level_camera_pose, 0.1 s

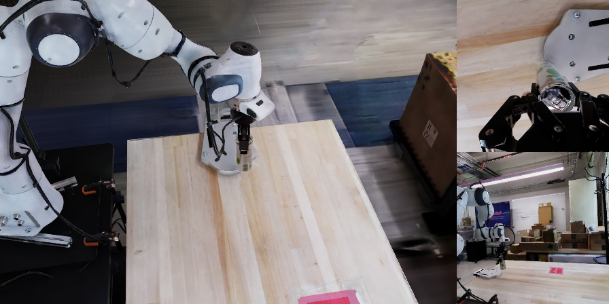R 45 931 878, 1 100 0, 1 0 100, 54. Camera 1076, 0 74 67, 100 0 0
R511733470501600500501500600054

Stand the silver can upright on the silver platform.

R504725484499600500502500600013
